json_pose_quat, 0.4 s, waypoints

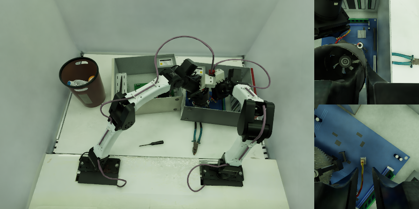R 419 -293 69, 49 30 -82, 51 -86 0, 24. L 327 -185 194, -5 -83 -55, -100 6 1, 6. Camera -170 11 990, 48 3 -88, 6 -100 0
{"right": {"position": [0.419, -0.293, 0.069], "rotation": [0.082, -0.919, -0.254, -0.290], "gripper": 0.024}, "left": {"position": [0.327, -0.185, 0.194], "rotation": [0.346, 0.605, -0.640, 0.322], "gripper": 0.006}}

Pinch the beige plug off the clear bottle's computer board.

{"right": {"position": [0.416, -0.287, 0.041], "rotation": [0.082, -0.919, -0.253, -0.290]}, "left": {"position": [0.327, -0.185, 0.199], "rotation": [0.347, 0.604, -0.640, 0.325], "gripper": 0.000}}
